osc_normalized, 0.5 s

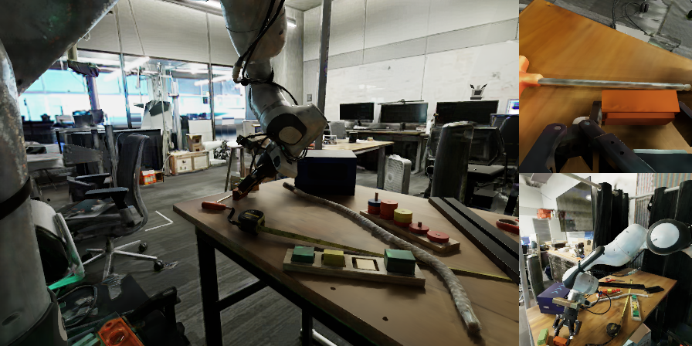R 550 370 17, -32 63 -70, 89 45 0, 64. Camera 62 -300 259, 63 75 -21, 76 -65 -2

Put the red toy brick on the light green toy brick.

[-0.002, 0.000, 0.143, -0.009, -0.002, 0.013, 0.42]
